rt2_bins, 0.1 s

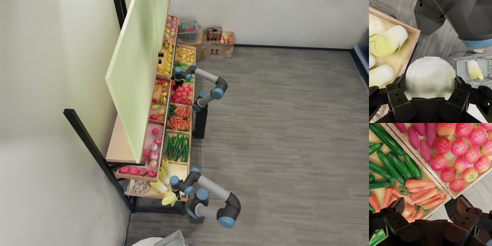R 303 -603 615, 0 -1 -100, -66 -75 1, 85. L 228 642 602, -7 8 -99, -40 91 10, 69. Camera 146 1296 2679, 2 -56 -83, -100 -5 1

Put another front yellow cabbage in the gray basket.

0 128 128 128 128 128 128 0 139 144 118 127 128 129 167
